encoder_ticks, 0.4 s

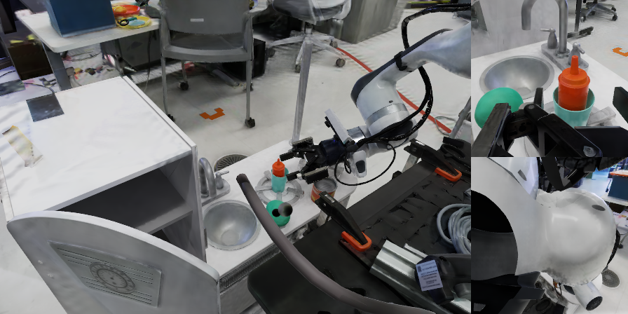R joints -46 90 27 -78 55 128 25, 608 -7 91, 42 85 -32, 90 -44 0, 77. Camera 124 463 685, 65 -41 -64, -54 -84 0
1525,3074,2359,1158,2669,3509,2332,77

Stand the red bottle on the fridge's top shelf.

1517,3074,2344,1170,2674,3439,2330,78
